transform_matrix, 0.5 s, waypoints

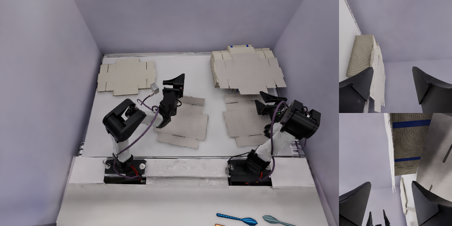R 344 -397 109, 99 9 -12, -12 1 -99, 67. L 394 22 201, 99 -10 2, -2 -2 100, 67. Camera -195 47 964, 46 4 -88, 1 -100 -4
right matrix: 0.088 -0.122 0.989 0.344 -0.996 0.012 0.090 -0.397 -0.023 -0.992 -0.120 0.109; gripper: 0.067
left matrix: 0.100 -0.020 0.995 0.394 0.995 -0.015 -0.100 0.022 0.017 1.000 0.019 0.201; gripper: 0.067

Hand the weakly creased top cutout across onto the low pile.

right matrix: 0.090 -0.086 0.992 0.373 -0.996 0.014 0.091 -0.399 -0.022 -0.996 -0.084 0.104; gripper: 0.066
left matrix: 0.094 -0.029 0.995 0.395 0.996 -0.006 -0.094 0.021 0.009 1.000 0.028 0.205; gripper: 0.066
